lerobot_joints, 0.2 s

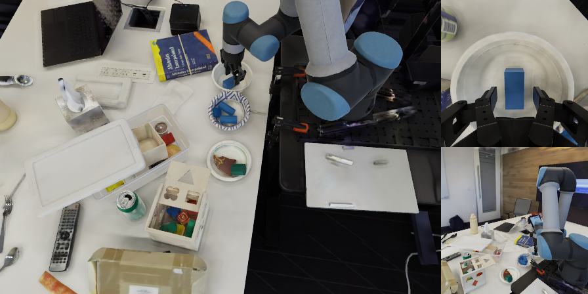R joints -226 -54 140 -176 -90 99, 359 -176 57, 0 0 -100, -58 81 0, 50. Camera 353 583 964, 3 -45 -89, -100 -7 0
{"j1.pos": -225.6, "j2.pos": -54.4, "j3.pos": 140.0, "j4.pos": -175.8, "j5.pos": -89.9, "j6.pos": 98.7, "grip.pos": 58}

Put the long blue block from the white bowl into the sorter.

{"j1.pos": -225.5, "j2.pos": -49.8, "j3.pos": 139.2, "j4.pos": -179.3, "j5.pos": -89.9, "j6.pos": 98.7, "grip.pos": 58}
